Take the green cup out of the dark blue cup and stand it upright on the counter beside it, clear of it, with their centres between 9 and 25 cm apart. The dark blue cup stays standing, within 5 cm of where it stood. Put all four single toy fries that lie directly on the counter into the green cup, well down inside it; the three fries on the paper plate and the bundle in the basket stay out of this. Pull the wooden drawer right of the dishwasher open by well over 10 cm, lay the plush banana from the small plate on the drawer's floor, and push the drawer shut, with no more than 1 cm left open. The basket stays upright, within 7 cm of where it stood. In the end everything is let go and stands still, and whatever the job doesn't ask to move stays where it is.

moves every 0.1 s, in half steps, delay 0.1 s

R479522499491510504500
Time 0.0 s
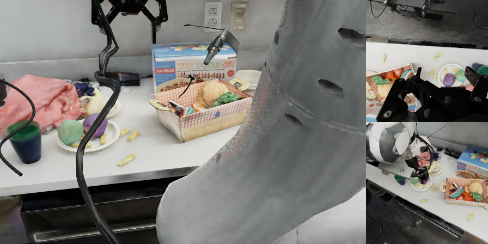C529 R473553423499600497404498474088e522486315

R461546500481520507500
R461544500483520506500
R451554502477524508500
R441556504476528510500
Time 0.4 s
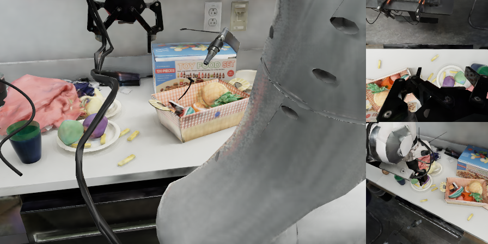C529 R469558422496599490402495481088e521486319

R448542507480526509500
R441546511478528510500
R435550512476532510500
R441540513480528509500
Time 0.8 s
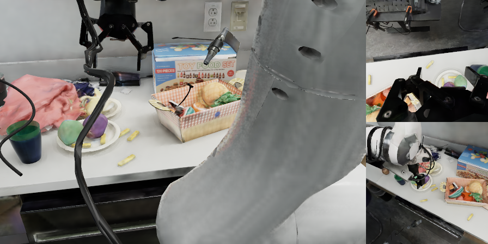C529 R463567421490597479401489494088e519486326

R438546516478530510500
R432550517476532510500
R440538517482526509500
R435542518478528510500
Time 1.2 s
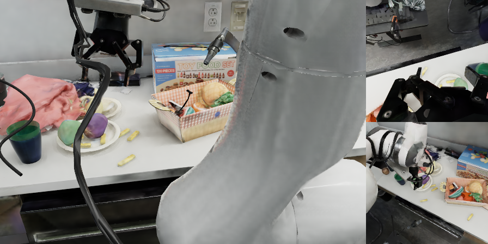C529 R455575422483594470402485510088e517487335

R427544520476532510500
R438534517480528509500
R434538523477528508500
R426540525475530508500
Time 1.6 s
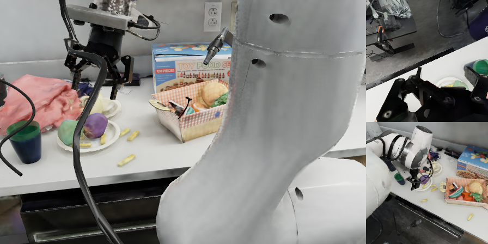C529 R447582422474589462405483524088e515489343

R432530525481526507500
R425534529481526505500
R419534533478528503500
R414534534476528504500
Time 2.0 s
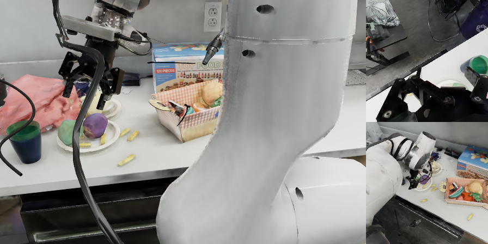C529 R439588424467584457409483538088e513492351

R407536540476528504500
R404536545476530504500
R403534547476530504500
R401530548474530504500
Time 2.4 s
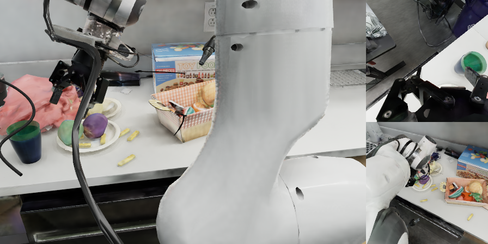C529 R427594427459578452415487551088e510498360

R401528549474528504500
R405526550476528502500
R426518543482522502500
R434514539484518502500
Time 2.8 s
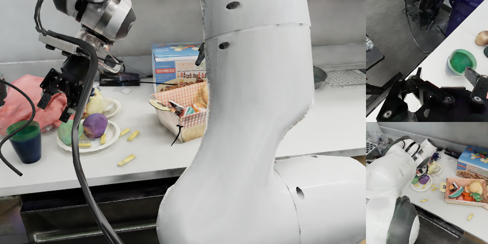C529 R414600433451571449423493564088e505506370

R442508533486516501500
R446504532488516501500
R451504527488514503500
R457502525490514502500
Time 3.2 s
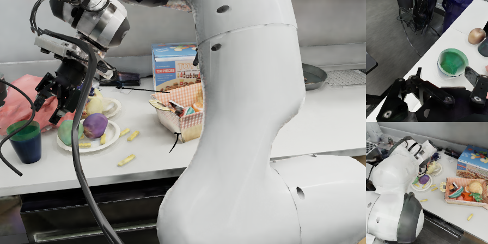C529 R408602435448568448427496568088e503510375

R463502524492512502500
R466500521492510502500
R468500520494510501500
R468500518494510501500
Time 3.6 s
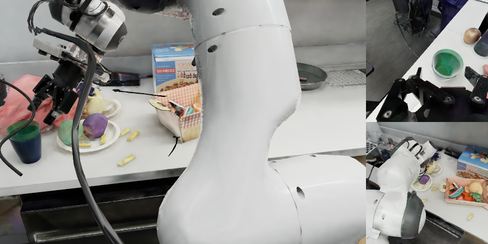C529 R405604437446566448430498571088e502513377

R469500518494510501500
R475498516494508501500
R479496516496506501500
R483494513
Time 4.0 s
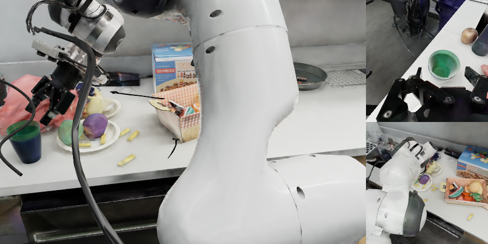C529 R403604438444564448431500573088e501515378

R486492512
R486492510
R488492509
R489494507
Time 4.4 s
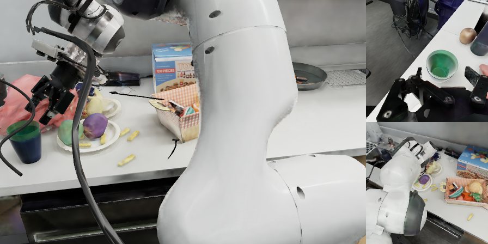C529 R402604439444564448432500573088e501516379

R493498504
hold
hold
hold
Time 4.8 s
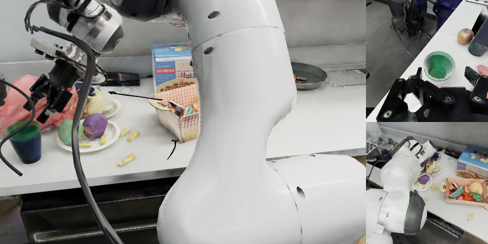C529 R400604439443564448433500574088e500516379

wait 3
R487510481
R470524464
R467530461
R470536462
